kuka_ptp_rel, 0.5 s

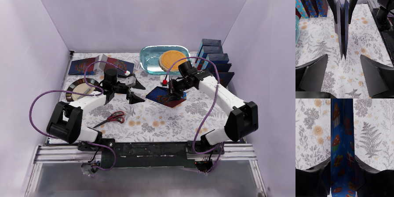R joints 27 82 67 -50 -37 -55, 240 -91 164, 2 67 -74, 100 1 4, 37. L joints -21 76 37 18 68 22, 237 50 183, 0 -99 -15, -100 0 -3, 73. Camera -220 27 942, 49 0 -87, 2 -100 1

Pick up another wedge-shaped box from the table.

R: GRIP(0.0)
L: PTP_REL {A1 -8.27, A2 5.55, A3 1.75, A4 7.42, A5 -7.75, A6 -4.22}
L: GRIP(71.9)
